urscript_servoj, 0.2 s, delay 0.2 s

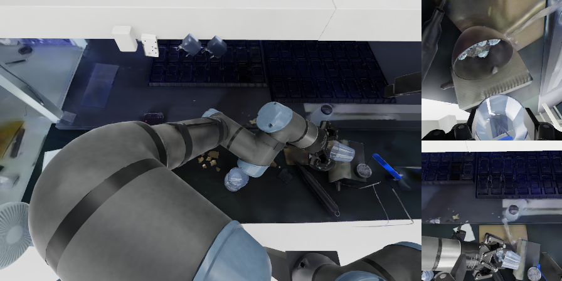R joints -71 -54 -111 -78 82 16, 376 -356 399, 46 1 -89, 2 -100 -1, 88. L joints -127 -125 -102 -4 47 -113, 369 -380 114, -6 -82 -57, 87 -32 37, 60. Camera 138 19 691, 42 -1 -91, 0 -100 1
servoj([-1.2380, -0.9462, -1.9425, -1.3654, 1.4338, 0.2767]) # right
rq_move(0) # right
servoj([-2.2241, -2.1893, -1.7843, -0.0710, 0.8175, -1.9714]) # left
rq_move(82) # left

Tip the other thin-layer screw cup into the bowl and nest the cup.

servoj([-2.3494, -2.0592, -1.8307, -0.0718, 1.2352, -1.9269]) # left
rq_move(168) # left
